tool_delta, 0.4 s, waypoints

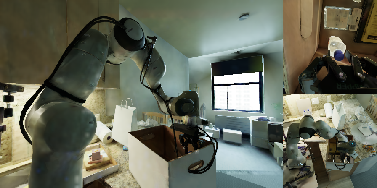R 267 327 614, 0 100 0, -60 0 80, 52. Camera 498, 0 -1 100, 100 1 0

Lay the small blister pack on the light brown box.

R534506455500503500501
